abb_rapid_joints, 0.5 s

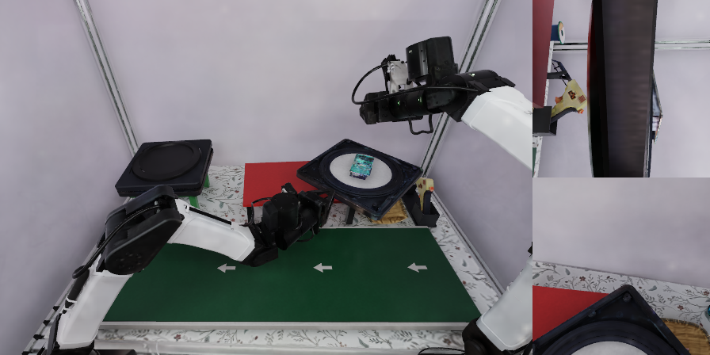R joints 20 92 105 -43 8 5, 439 -261 388, 86 16 -49, 18 -98 -1, 78. L joints -63 129 83 49 -20 -89, 327 -144 206, 71 -70 4, -3 2 100, 21. Camera -200 -4 667, 80 3 -60, 2 -100 -2
T_ROB_R: MoveAbsJ [19.7,92.0,104.6,-42.9,7.8,5.1], vmax, fine, tool0;
T_ROB_R: g_MoveTo 78.1;
T_ROB_L: MoveAbsJ [-63.4,129.4,82.8,48.5,-19.6,-89.1], vmax, fine, tool0;
T_ROB_L: g_MoveTo 20.8;

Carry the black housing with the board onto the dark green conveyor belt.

T_ROB_R: MoveAbsJ [8.4,89.9,103.2,-44.4,2.8,1.7], vmax, fine, tool0;
T_ROB_L: MoveAbsJ [-62.4,130.3,86.5,48.3,8.5,-90.6], vmax, fine, tool0;
T_ROB_L: g_MoveTo 0.0;
